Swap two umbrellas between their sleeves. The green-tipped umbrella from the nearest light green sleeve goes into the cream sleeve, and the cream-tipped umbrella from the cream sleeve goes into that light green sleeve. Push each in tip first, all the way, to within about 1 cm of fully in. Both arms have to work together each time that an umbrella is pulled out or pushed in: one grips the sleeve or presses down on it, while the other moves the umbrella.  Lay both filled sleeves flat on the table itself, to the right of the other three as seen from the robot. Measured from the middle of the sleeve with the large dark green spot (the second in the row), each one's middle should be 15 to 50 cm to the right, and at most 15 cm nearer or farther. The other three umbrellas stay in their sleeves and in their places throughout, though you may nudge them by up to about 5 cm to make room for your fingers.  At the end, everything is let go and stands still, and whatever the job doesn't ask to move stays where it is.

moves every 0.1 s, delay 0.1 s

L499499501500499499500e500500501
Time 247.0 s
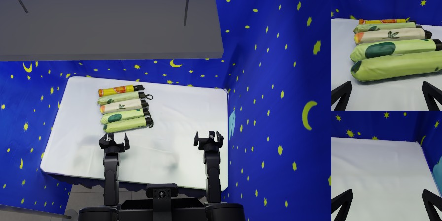C564 R555801365500536593600499500099e567800245 L436803362496538593600499504099e431800242

L494497505500496497500e500500506
L490495508500493494500e501501510
L487492512500491492500e502501516
L485488516500488489500e504501522
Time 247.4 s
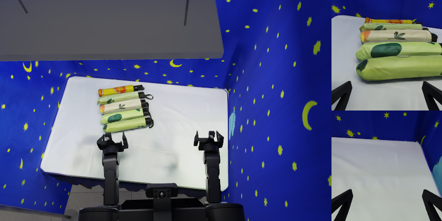C564 R555801365500536593600499500099e567800245 L432802363490539592599492514099e431800244

L485489517500485485500e505501525
L487491516499484483500e507501527
L491496515497485481500e507500529
L494498514496485478500e508499531
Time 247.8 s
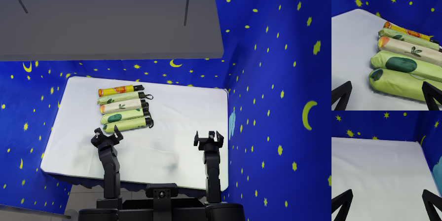C564 R555801365500536593600499500099e567800245 L424799367478543588590473535099e432801252

L498500513495486477500e508498532
L504500513495487476500e508497533
L509501512494487475500e508495533
L515502510493489475500e508494532
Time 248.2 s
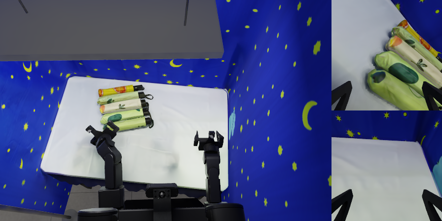C564 R555801365500536593600499500099e567800245 L421800370477559577560447559099e434799265

L520501510494491476500e507494531
L523500508494493476500e507493528
L526499507493495478500e507493527
L525496507494495480500e507492525
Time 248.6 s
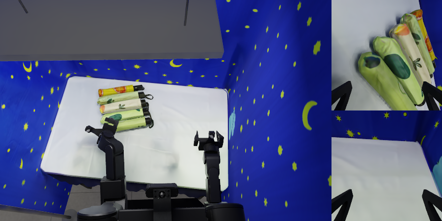C564 R555801365500536593600499500099e567800245 L428802371490572568530437571099e435797275

L525495507495497482500e506493522
L523496505496498486500e505494518
L519497505497499490500e504495514
L513498504498500494500e504497510
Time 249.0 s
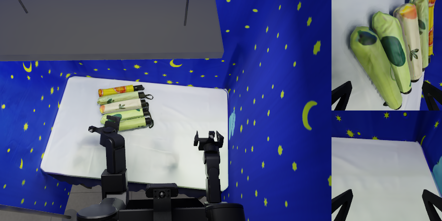C564 R555801365500536593600499500099e567800245 L435800372502577564514436576099e436795281

L508498504499501497500e503498506
L506499503
L505500503
L504499503
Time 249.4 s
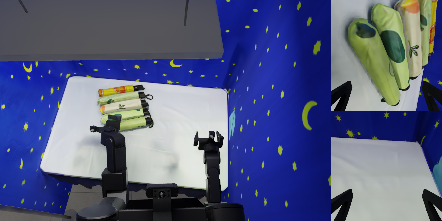C564 R555801365500536593600499500099e567800245 L436800373505577563512437576099e437795282

L504499503
L503499502
L502500501
hold
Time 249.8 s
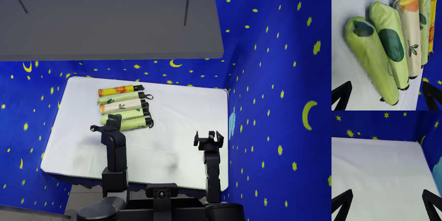C564 R555801365500536593600499500099e567800245 L437800373505577563512437576099e437795283

hold
hold
hold
R495502492500499500460 L500500500500500500466
R490504483499497500460 L500499501500500500466
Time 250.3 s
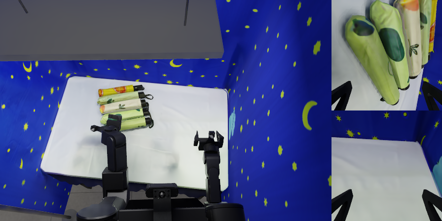C564 R555801365500535594600499500085e567799243 L437800373505577563512437576086e437795283

R485508472498496500470 L500503501500500500480
R480509467498495500491 L500506502499500500500
R479508466498495500500 L501509501
R486503479500497500500 L499507501e510501499
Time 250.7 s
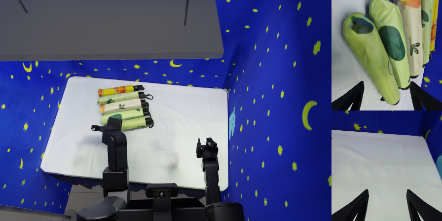C564 R551804355496538592600499505054e567799236 L438801374506578562513437577065e438795283

R485503479500497500500 L500511502498499499500e513501499
R482504473499495500500 L500518503496498499500
R477507465498494501500 L500522504496499499500
R485507474498497500500 L498515503497499499500
